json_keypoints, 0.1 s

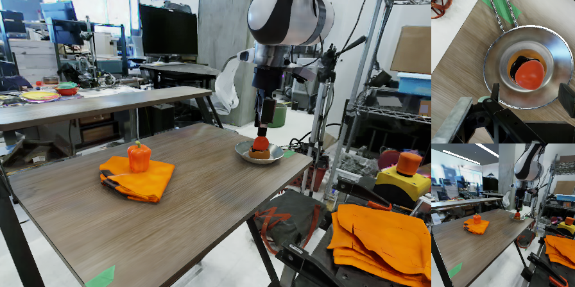R 599 -161 81, 2 1 -100, -64 77 -1, 72. Camera 257 421 300, 60 -70 -37, -74 -67 6
{"arm": {"points": [596.9, -161.6, 201.4, 628.5, -196.3, 81.7, 569.3, -125.3, 81.2]}}

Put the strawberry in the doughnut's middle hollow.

{"arm": {"points": [590.0, -160.3, 243.6, 619.0, -195.4, 123.4, 560.0, -124.7, 123.8]}}
